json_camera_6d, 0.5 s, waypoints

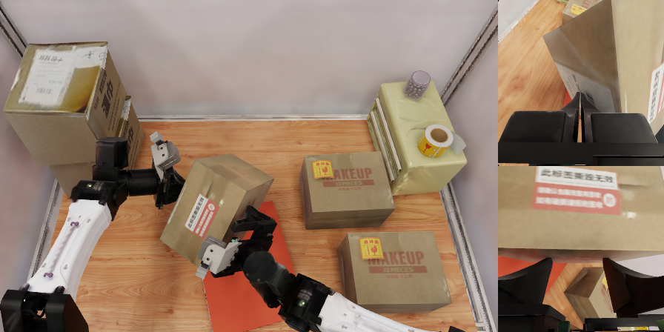R -17 131 844, -52 -54 66, 38 -84 -39, 83. L -129 53 891, 91 -6 40, 33 71 -63, 0. Camera 1027, -1 -49 -87
{"right": {"position": [-0.017, 0.131, 0.844], "rotation": [-0.766, -0.046, -0.641, 0.379, -0.838, -0.392], "gripper": 0.083}, "left": {"position": [-0.129, 0.053, 0.891], "rotation": [0.247, -0.706, -0.663, 0.325, 0.705, -0.630], "gripper": 0.000}}

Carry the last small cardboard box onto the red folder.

{"right": {"position": [-0.001, 0.175, 0.808], "rotation": [-0.514, -0.496, -0.700, 0.733, -0.678, -0.058], "gripper": 0.084}, "left": {"position": [-0.078, 0.122, 0.861], "rotation": [0.407, -0.739, -0.536, 0.048, 0.604, -0.796], "gripper": 0.000}}
